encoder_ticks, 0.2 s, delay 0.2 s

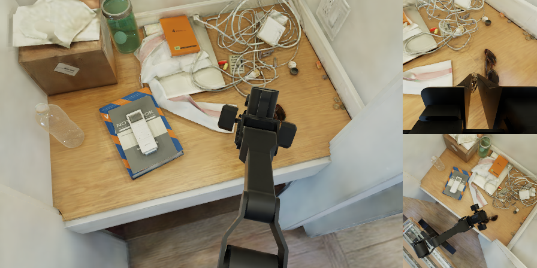R joints -22 118 80 -12 4 6, 484 -205 71, 56 -30 -77, -48 -88 -1, 7. Camera 148 7 775, 42 -7 -91, -17 -99 0
1803,3391,2957,1907,2098,2111,7

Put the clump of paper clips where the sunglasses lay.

1703,3557,3223,1811,2074,2079,2
